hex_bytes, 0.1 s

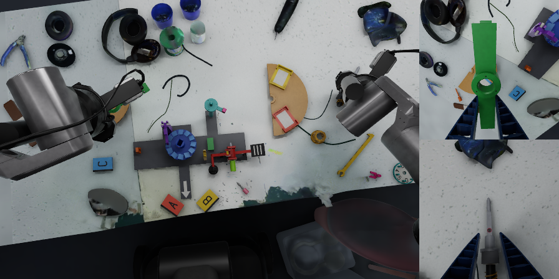R 415 807 297, 30 82 48, 85 0 -53, 31. L -251 648 171, -12 94 30, 54 32 -78, 24. Camera 859, 0 99 17, 100 0 0

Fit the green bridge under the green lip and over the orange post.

800800800800800800B3383B8267F97E17EF823E1A
